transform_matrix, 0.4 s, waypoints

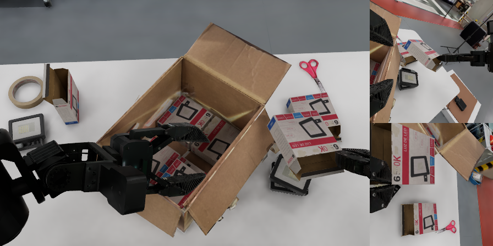R 390 -352 203, 66 25 -71, 12 -97 -23, 3. L 390 -80 271, 14 -87 -47, -75 22 -62, 57. Camera 156 -13 838, 48 -7 -88, -14 -99 0
right matrix: 0.740 0.122 0.662 0.390 -0.068 -0.965 0.253 -0.352 0.670 -0.232 -0.705 0.203; gripper: 0.003
left matrix: -0.643 -0.753 0.137 0.390 -0.440 0.218 -0.871 -0.080 0.626 -0.620 -0.472 0.271; gripper: 0.057

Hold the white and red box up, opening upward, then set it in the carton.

right matrix: 0.764 0.222 0.605 0.349 -0.038 -0.922 0.386 -0.299 0.644 -0.318 -0.696 0.226; gripper: 0.000
left matrix: -0.867 -0.498 0.015 0.374 -0.197 0.315 -0.928 -0.084 0.458 -0.808 -0.371 0.275; gripper: 0.062
